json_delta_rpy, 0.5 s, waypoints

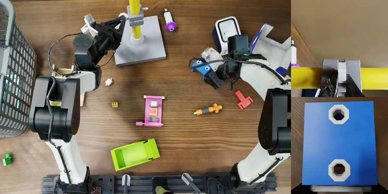R 386 -214 29, 24 23 -94, 68 -73 -1, 52. L 536 113 180, 82 -58 0, 0 0 100, 8. Camera 44 41 903, 29 0 -96, -2 -100 0

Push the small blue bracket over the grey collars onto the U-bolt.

{"right": {"position": {"x": 9.5, "y": 4.4, "z": 23.4}, "rotation": {"roll": 2.0, "pitch": -1.0, "yaw": -2.2}, "grip": 0.11}, "left": {"position": {"x": 0.9, "y": -4.0, "z": -0.9}, "rotation": {"roll": 0.1, "pitch": 0.3, "yaw": -0.1}, "grip": 0.00}}
